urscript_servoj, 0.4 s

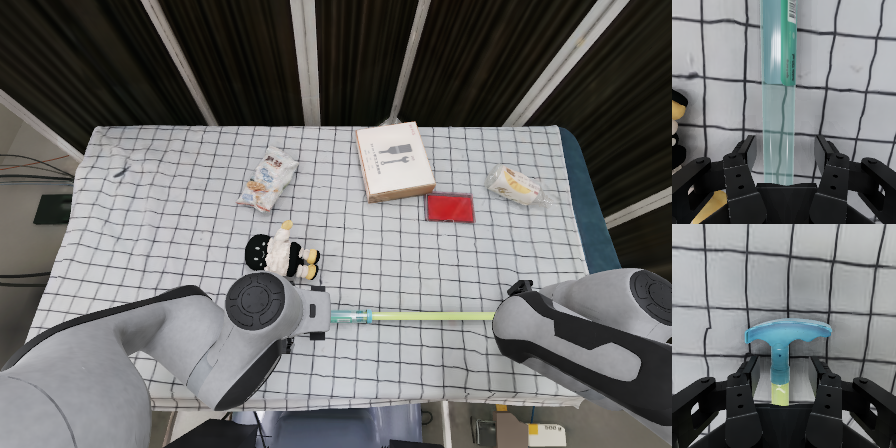R joints -11 11 -8 -154 6 165 15, 384 -390 27, 0 0 -100, -100 -9 0, 44. L joints -12 8 -12 -160 7 168 9, 339 90 27, 1 0 -100, -100 -9 0, 52. Camera 298 -3 724, 36 2 -93, 9 -100 1
servoj([-0.1918, 0.1896, -0.1318, -2.6867, 0.1034, 2.8721, 0.2699]) # right
rq_move(123) # right
servoj([-0.2075, 0.1323, -0.2020, -2.7962, 0.1214, 2.9277, 0.1653]) # left
rq_move(99) # left

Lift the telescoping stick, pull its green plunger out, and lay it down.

servoj([-0.1749, 0.0009, -0.1714, -2.6978, -0.0036, 2.6982, 0.3464]) # right
rq_move(53) # right
servoj([-0.2027, -0.0898, -0.2495, -2.8109, -0.0609, 2.7236, 0.2948]) # left
rq_move(54) # left
